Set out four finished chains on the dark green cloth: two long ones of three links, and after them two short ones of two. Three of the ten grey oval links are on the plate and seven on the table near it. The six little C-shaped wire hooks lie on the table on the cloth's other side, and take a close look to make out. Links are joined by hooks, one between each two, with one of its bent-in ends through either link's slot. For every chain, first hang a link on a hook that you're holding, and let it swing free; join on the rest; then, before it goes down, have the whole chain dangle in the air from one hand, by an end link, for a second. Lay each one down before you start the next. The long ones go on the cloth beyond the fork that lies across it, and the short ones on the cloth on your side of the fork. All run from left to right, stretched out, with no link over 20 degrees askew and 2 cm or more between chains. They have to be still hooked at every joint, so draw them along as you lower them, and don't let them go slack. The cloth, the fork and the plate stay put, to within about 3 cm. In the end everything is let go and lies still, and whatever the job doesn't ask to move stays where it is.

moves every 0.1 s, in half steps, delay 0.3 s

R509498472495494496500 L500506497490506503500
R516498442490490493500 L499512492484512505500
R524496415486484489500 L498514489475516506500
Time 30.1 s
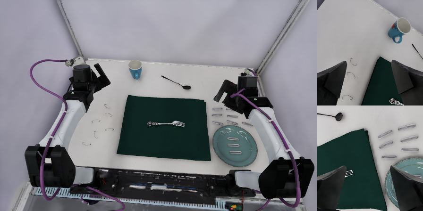C557 R578682378501572569590529468087 L430671397486549586589468533087

R524492425490486490500 L496502495481514508500
R525494421488484489500 L498494496481516508500
R523502417484482488500 L499498492480520510500
R525508404480480487500 L497502490474522511500
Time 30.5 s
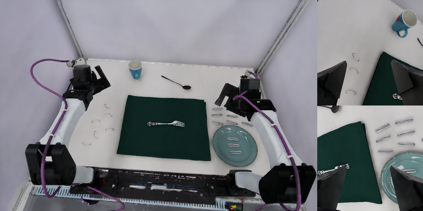C557 R580681370500575567592525471087 L429675396488558581590472533087

R519506422483484490500 L496500492481518508500
R520504417483484490500 L498502489478518509500
R520506414481482488500 L500504487477520508500
R526504402480480487500 L498502489473522509500
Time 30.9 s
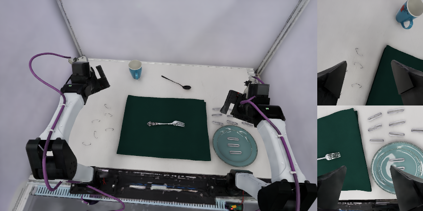C557 R583680361500578563595520476087 L429676395491565576593478529087

R520502420484484491500 L496500492480518507500
R517502418483482490500 L497504488478520509500
R517502415483480490500 L498506483476520509500
R522500404481478488500 L496504485474522511500
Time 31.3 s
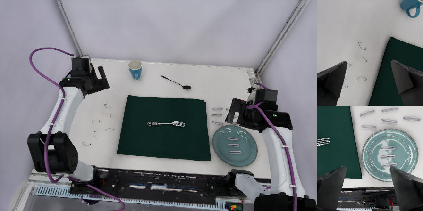C557 R587680348500583557597512481087 L429678393495574567596485524087

R516496422484482491500 L497500490480518507500
R513496427486480492500 L498504486480518507500
R507494438488478493500 L498502486481516506500
R510490440489482494500 L496498489484516505500
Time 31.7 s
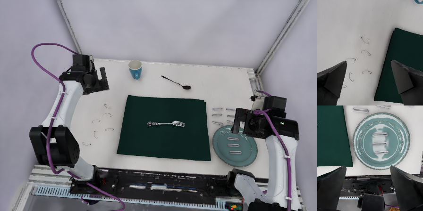C557 R591680337501586551599507486087 L428680392497580560598490519087

R510488447492484494500 L496498492486514505500
R505486456495484494500 L496496492488514503500
R502486464496486495500 L498494493490512503500
R500486470498488496500 L498492496490510503500
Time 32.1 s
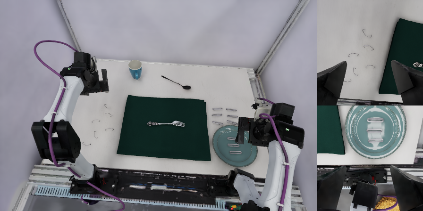C557 R593681327501590544600503492087 L428682390498586551599494513087

R500486477497490498500 L498492496493508502500
R498488486498492499500 L496496495488512503500
R498488493501494498500 L497502490481516506500
R497488498 L496504489477520508500
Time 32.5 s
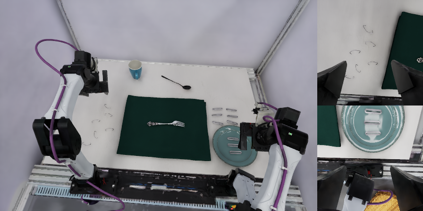C557 R594680323501590543600500497087 L428683389499588547599496510087

R498488499 L497504488478518506500
R498488499 L498500486485514504500
R498490499 L501494488492510501500
R497492500 L500490493497506500500
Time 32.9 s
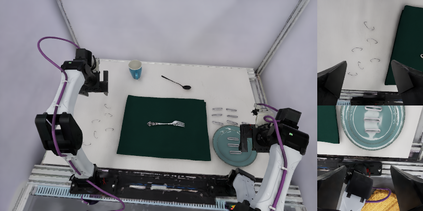C557 R594680322501591541600499499087 L427685389499592538600499504087

R497496500 L501488498
L502488501
L502488501
L502494501
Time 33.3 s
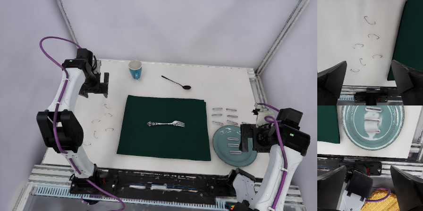C557 R594678321501590543600499500087 L427685387499594535600500502087

hold
hold
hold
hold
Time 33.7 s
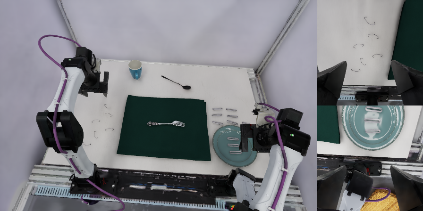C557 R594678321501590543600499500087 L427683387500593535600500500087

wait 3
R496518522494484498495 L504510495498516503500
R491534541489470494495 L506520489495530506500
R487550563486456489491 L509530482493544510492
R493564575485454486495 L512542474492552511492
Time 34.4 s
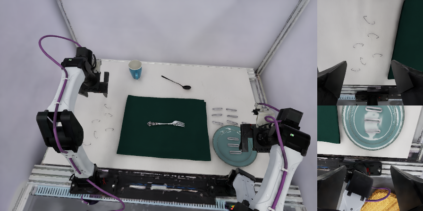C557 R594678322501590543600499500086 L427684387500594535600500499087

R497566583486454482491 L515546471490554510490
R502562587489454482495 L519540474494558511495
R505544566495466484500 L516522485500544507500
R505546566496464485495 L518520483500544507495
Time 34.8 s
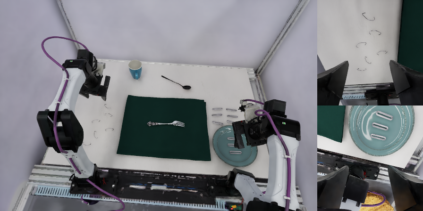C557 R589684329492594534597500523077 L427688385503595530598503483080

R502546567498460483495 L517518480502546507500
R501538556498464486500 L516514482501538506500
R499546562494460485494 L517514478501542506495
R498542569495458484494 L517512478502544507500
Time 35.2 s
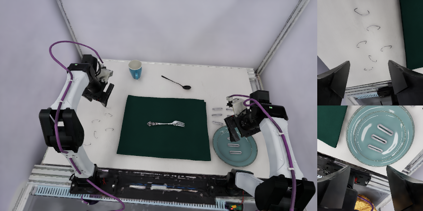C557 R588691339491596526591498541070 L429693382505597525592505462074

R501532558498464486500 L516512479501538506500
R497536568498458486495 L518516473501542506500
R499536572498456486495 L518516476501546506500
R500526560500464487500 L515514476499538504500
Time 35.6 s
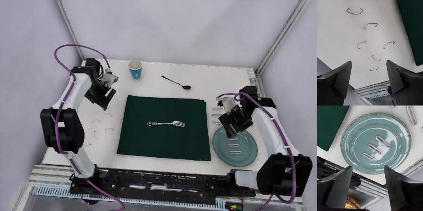C557 R586699348490598516580498559063 L430697379507598520582506443068

R497534563495458486494 L518514476499542504492
R497538560495454486495 L518516476498544506492
R497542570492446484491 L519526469497552508490
R495554569490442483494 L519528464496556509495
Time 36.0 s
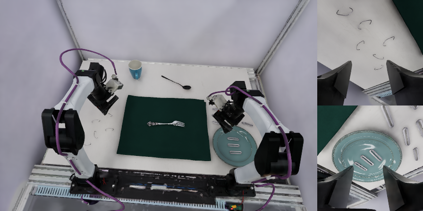C557 R584704356491599512571498571057 L431700377508598518572507431067

R497554560489440482491 L518526466497558508492
R499550554490438483495 L516524469498558509495
R501560548492448487486 L513524472498556509493
R502572544494460488489 L512524474498554509500
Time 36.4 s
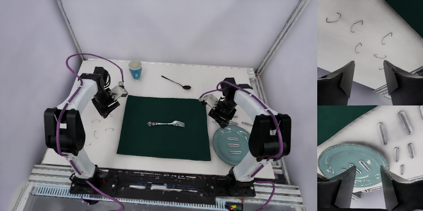C557 R582711365494600504553500585048 L433704374508599511554505416056

R505568534497472490492 L510518477498544509500
R506544525499480492500 L507518478498544509495
R505518516502486494500 L507522475497548510495
R506502509504490495500 L505528471496554512492
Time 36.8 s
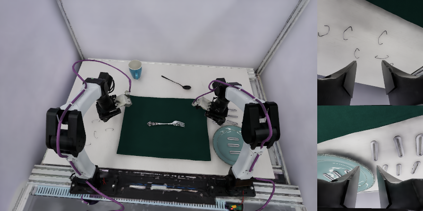C557 R581721372497600498533503594033 L435709371508600506532504405049

R506500505501492496500 L505530471495556514495
R506500502501494496500 L502530474496558515493
R507500500501494496500 L501530476496558515495
R506500499501496496500 L498534479498546513485
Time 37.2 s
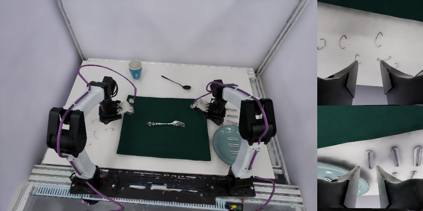C557 R581725374498600498528502596033 L437713368506600501507501400041

L497532480498532509488
L496530485500520507492
R501502496 L496528485500514507500
R501502496 L498528483498512506500
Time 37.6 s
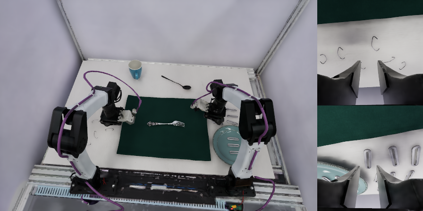C557 R582725375500600499526501596033 L438718367502600499485499401025

R499502494 L497528480497510508500
R499502494 L497530478495508506500
R499502494 L497532478495508506500
R499502494 L495530476494508508500
